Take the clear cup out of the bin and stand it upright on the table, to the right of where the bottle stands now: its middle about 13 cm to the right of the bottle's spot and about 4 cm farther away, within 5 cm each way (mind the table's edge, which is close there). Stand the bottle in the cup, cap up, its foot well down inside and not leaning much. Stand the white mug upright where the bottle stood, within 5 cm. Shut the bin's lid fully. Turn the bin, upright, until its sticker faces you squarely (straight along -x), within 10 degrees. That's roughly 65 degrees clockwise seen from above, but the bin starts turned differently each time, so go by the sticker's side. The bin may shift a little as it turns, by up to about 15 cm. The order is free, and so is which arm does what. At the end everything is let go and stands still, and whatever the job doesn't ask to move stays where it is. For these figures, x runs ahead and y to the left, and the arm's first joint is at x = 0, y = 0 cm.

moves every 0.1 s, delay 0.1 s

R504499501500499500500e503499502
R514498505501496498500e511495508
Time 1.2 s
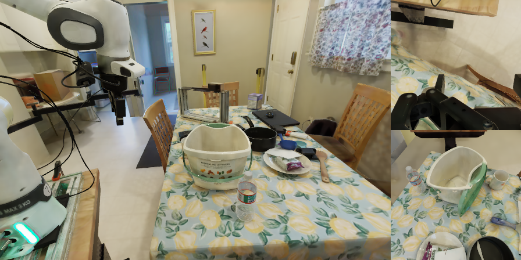C525 R428556396475596513451476584084e352454322

R531496511502491496500e525489516
R552495517502486494500e542484528
R572496522502481493500e560480539
R591502525501476492500e578480550
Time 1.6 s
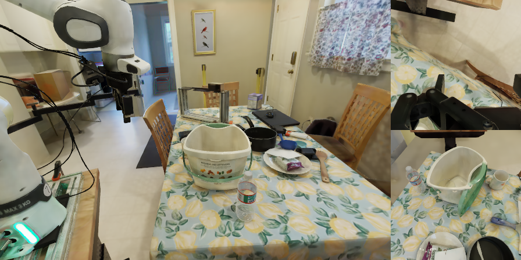C525 R437554400480597513441477578084e359452326

R606511527500473492500e592485559
R618521527499470491500e602493565
R624532525498469491500e607504567
R626543523497468491500e608516566
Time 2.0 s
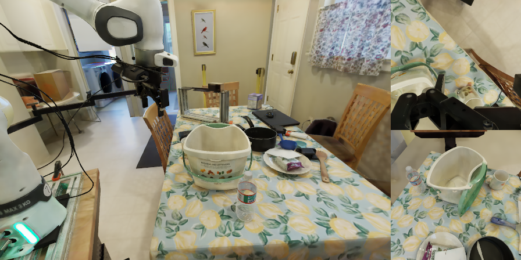C525 R466557407488599511420484558084e380449340

R622550519496468491500e604527562
R614554515495469492500e596535556
R603554511495471492500e585540548
R589550508495474493500e571541539
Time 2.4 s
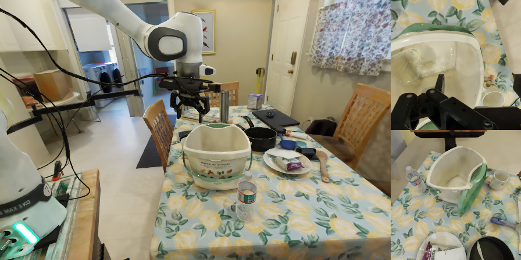C525 R498572411495600504406494532084e405455355

R571541506495478494500e555537530
R552527504497484496500e538528521
R533513504498490497500e522518512
R521502502499495498500
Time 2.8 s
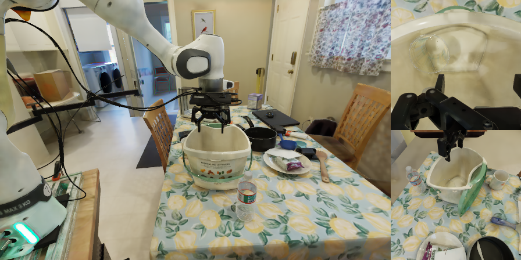C525 R513584412498600500401498516084e419463363

R513496501499497498500
R510494500500498498500
R508495499
R506496499
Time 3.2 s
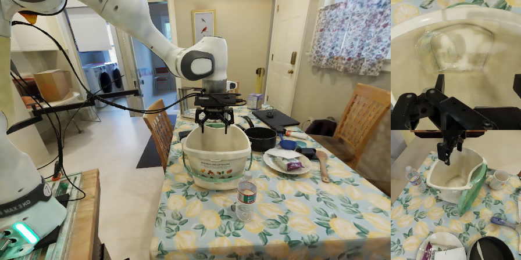C525 R515584413499600500401499515084e421464363

R505497498
R504498498
R502499499
hold
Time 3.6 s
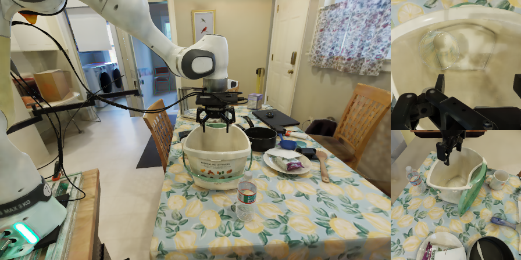C525 R516583413500600500401500513084e421464363

hold
hold
hold
R502516500499500498461
R504531499499501495461
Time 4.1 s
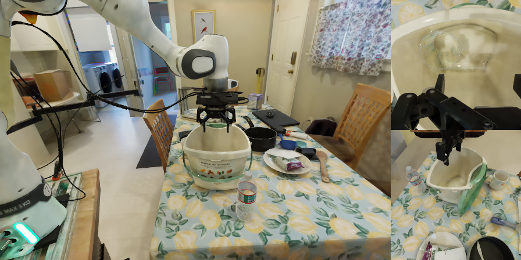C525 R516583412500600500401500513081e422465364

R505540499499501494464
R504548499499502493475
R504549499498503492484
R504545499498504491494
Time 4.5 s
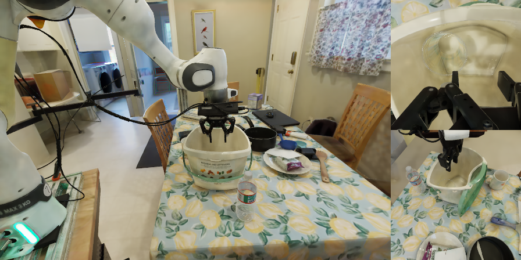C525 R519596412506600499401506512045e425469366

R503544500499504492500
R503543500499504493500
R503540500500504495500
R503528499500504496500
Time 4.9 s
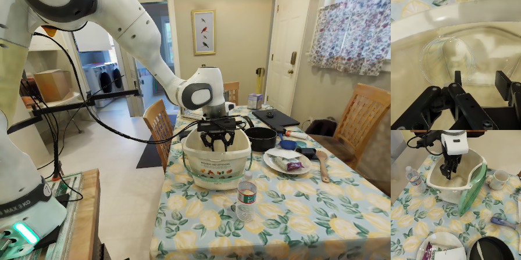C525 R521609411512599498402513513045e429474370

R503524500500503497500
R503519501500503497500
R504517502500503498500
R504516502500503498500
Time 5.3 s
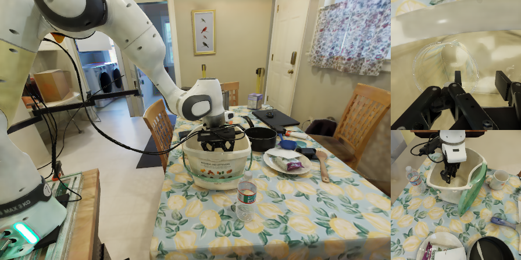C525 R521616411513599498402514513045e432478372

R504514502500503498500
R504512502500503498500
R504511502500503498500
R504510502500503498500
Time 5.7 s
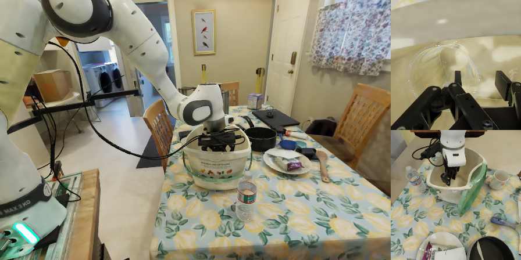C525 R521620411514599498402514513045e434480373

R504509502500503498500
R504508502500503499500
R503505503500503499500
R503503503500503498500
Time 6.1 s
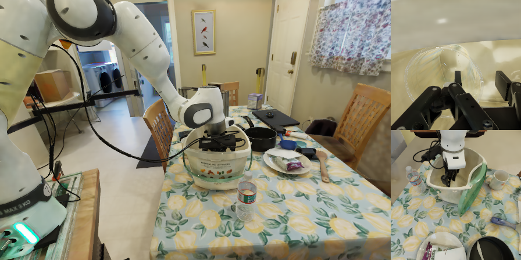C525 R522623411514599497402514513045e435482374

R502501502500503498500
R502500502500503499500
R501500502500503499500
R501500502500503499500
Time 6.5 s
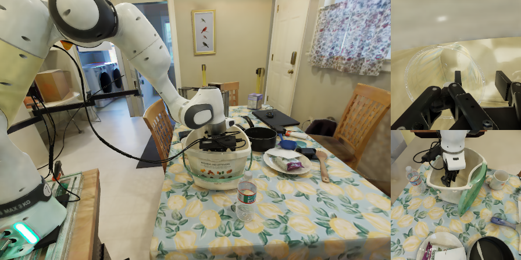C525 R522623411514599497402514513045e435483374

hold
hold
hold
hold
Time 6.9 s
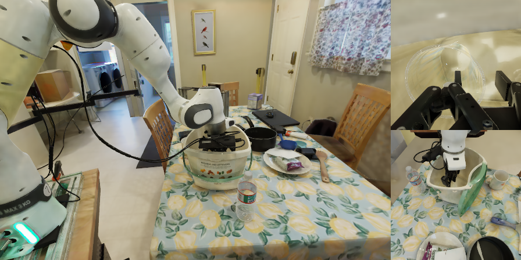C525 R522623411514599497402515516045e435483374

hold
hold
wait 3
R500500500500500500460
R500500500500500500460
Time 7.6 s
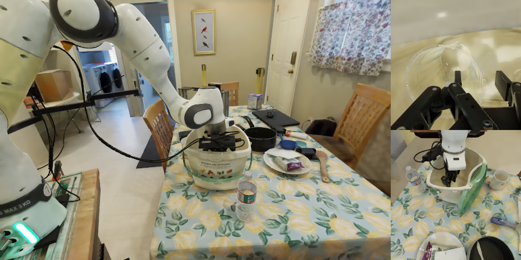C525 R522623411515599497402515516041e435483375

R500500500500500500460
R500500500500500500469
R500500500500500500479
R500500500500500500488
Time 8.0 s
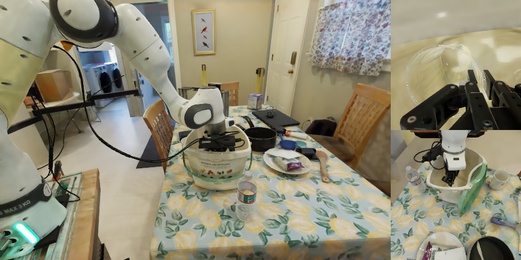C525 R522623411515599497402515516003e435483375

hold
hold
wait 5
R498476500
R497452501
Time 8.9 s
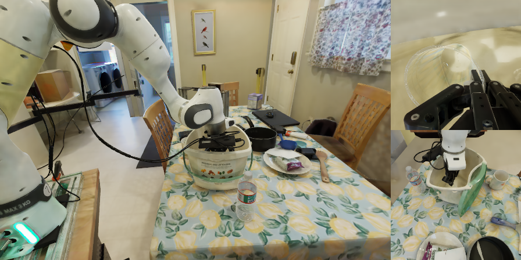C525 R523623411515599497402515516002e434481374

R495429501
R491413500
R487430497
R481431495
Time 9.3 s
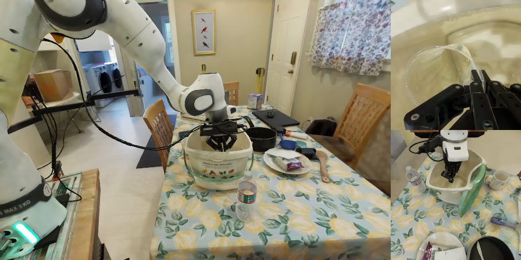C525 R526604414517598498403517516002e429475371

R478433493
R478427493499500503498
R478420494
R479416492
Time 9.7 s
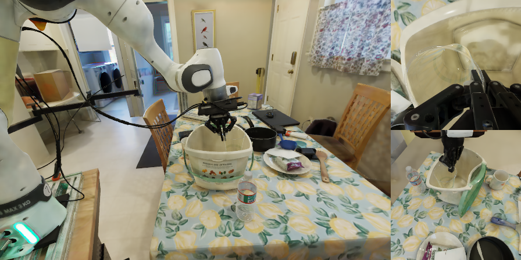C525 R524585414517598498403517516002e421466366

R481415489
R489434477499496503498
R498453466499493503498
R504471458499489503498
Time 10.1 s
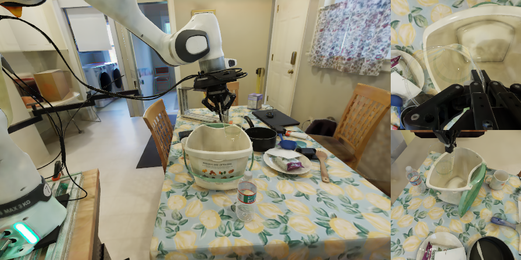C525 R523563411518598498403518515002e413459360

R509489454499488503498
R510499454500488504498
R510504456500488504498
R505505469501490504498
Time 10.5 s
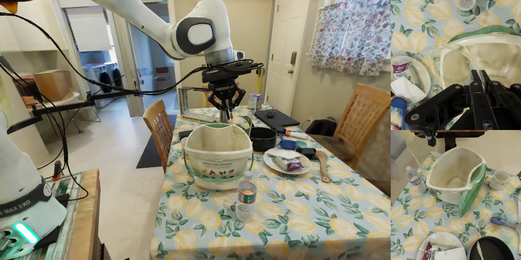C525 R530561394518598497402518504002e413458356

R506507471502490503498
R508509471502490503498
R512511466502489502498
R511509472503491502498
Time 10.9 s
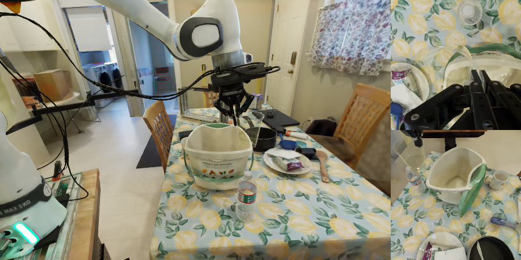C525 R533563386516599498401516498002e415458354

R514510471503491501498
R516511471503490501498
R520512468503489501498
R517510475503491501498
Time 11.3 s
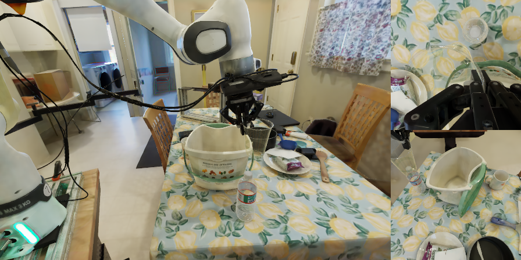C525 R537566375515599499402515490002e418459352

R518512474503490500498
R519513474503488500498
R521515470503487500498
R518513476503489500498
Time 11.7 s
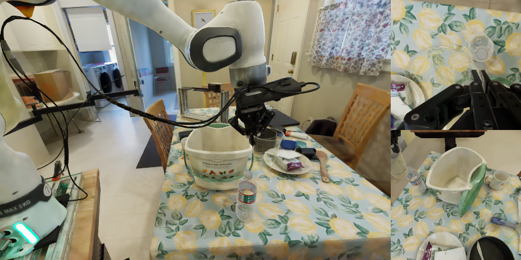C525 R541570365515599500403515482002e422462350

R519516476503488500498
R519520477503486500498
R521524475503484500498
R517520482504487500498
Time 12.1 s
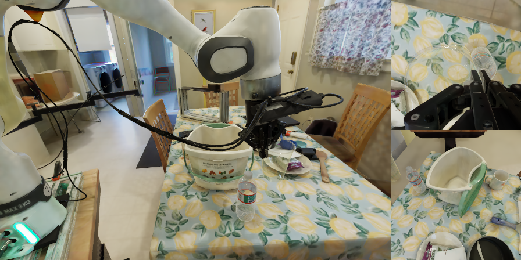C525 R546575355514599501405514471002e427465348

R517525484504488500498
R516530487504488500498
R516536487504487500498
R514530491504490500498
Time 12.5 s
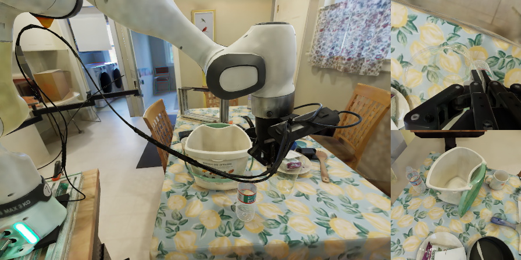C525 R549584348513599503409513462002e433469346

R512533494504493499498
R511536497504496499498
R510541498504497499498
R509533500504497499498
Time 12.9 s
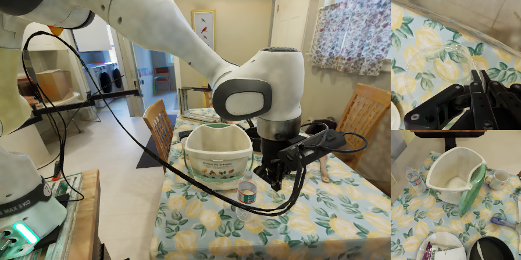C525 R551595344513599503410513458002e438475345

R508536501504497499498
R508538502504498499498
R507541503504498499498
R506535504504498499498
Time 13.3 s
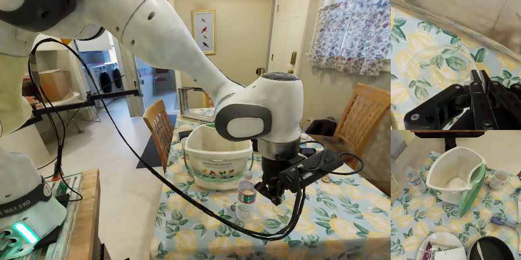C525 R552607343513599503410513458002e443481345

R506531504504498499498
R506526505504498499498
R506522505504498499498
R505519505504498499498
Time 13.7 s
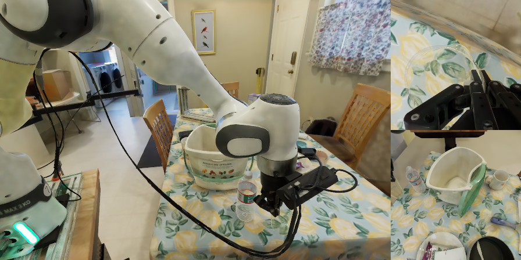C525 R552616343513599503410513457002e447486345

R505516505504499499498
R505513505504499499498
R505510505504499499498
R504509505504499499498
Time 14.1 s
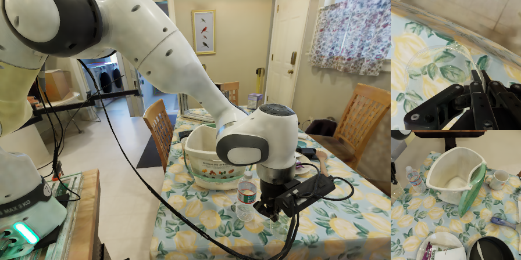C525 R552621343513599503410513457002e448489345

R504509504504499499498
R504509504504499499498
R504507504504499499498
R504504504504499499498
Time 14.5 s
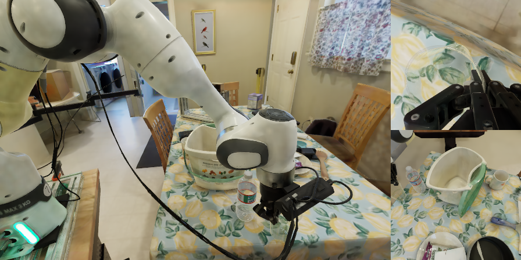C525 R553624343513599503410513457002e449491345

R503502505504498499498
R503502505504498499498
R502502505504499499498
R502502503504499499498
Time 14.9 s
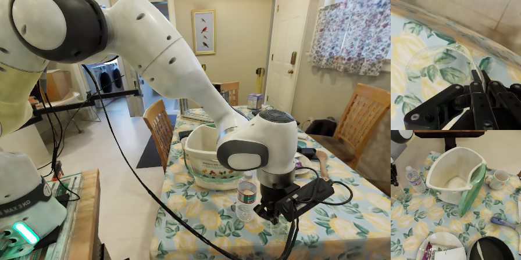C525 R553624344513599504411514457002e450491344

R501501502
hold
hold
hold
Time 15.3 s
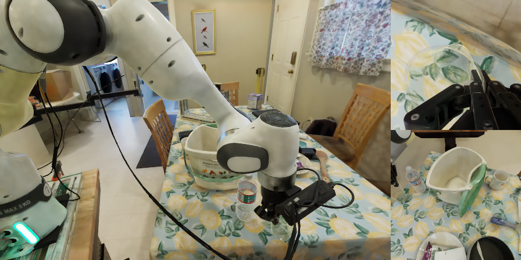C525 R554624344514599507411516457002e450491343

hold
hold
hold
hold
R499500500499500501540
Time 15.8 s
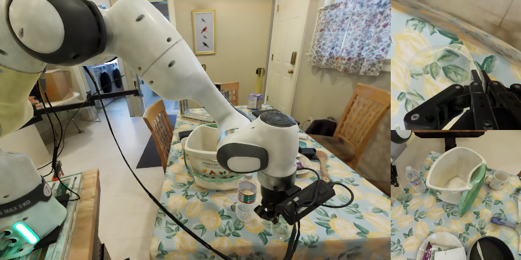C525 R554624344514599507411516457002e450491343

R499500500499500501540
R499499500499500501540
R500497500499500500533
R498475499499503502524
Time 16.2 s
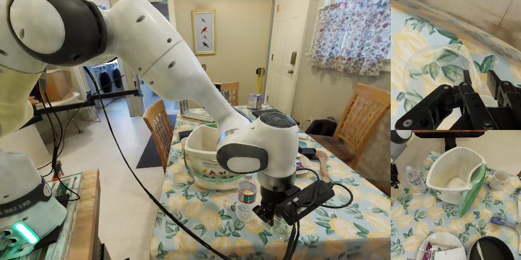C525 R553624345514599507411516457033e450491343

R495455497498507503515
R492435499498510505505
R488422503498511507500
R482418511498513508500
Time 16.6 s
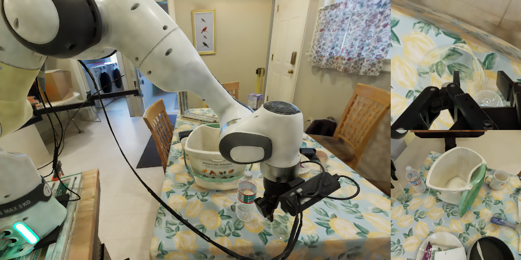C525 R555613345513599506409514462048e446486345

R477421515497514509500
R470439522496514509500
R466456525496513508500
R464471524496512507500
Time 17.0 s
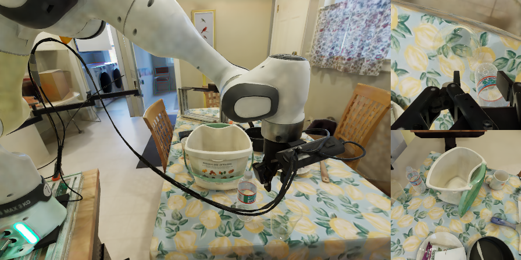C525 R552593353508600505404509472047e440477348

R468484514496509506500
R469491509496508506500
R471494506496507505500
R472494505496506505500
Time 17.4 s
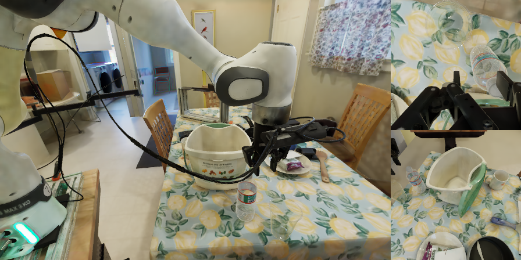C525 R546591361504600503402505479047e436474352

R474493505496505504500
R476492503497505504500
R477492501497505503500
R478492499497505503500
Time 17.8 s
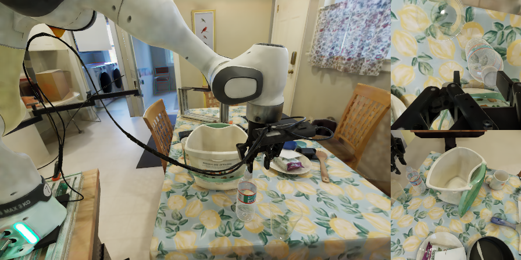C525 R544591364503600503402503481047e435473353

R479492499497504503500
R479492499497504503500
R480492499496504503500
R482491496496503503500
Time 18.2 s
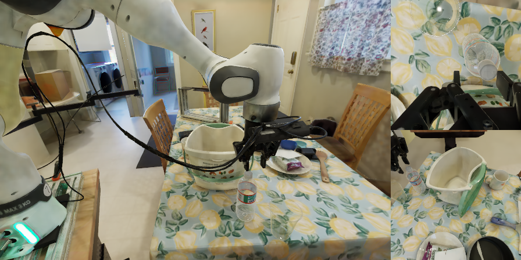C525 R542591367502600503401502483047e434473354

R484491494497503502500
R485491492497503502500
R486492491497503502500
R486492491497502502500
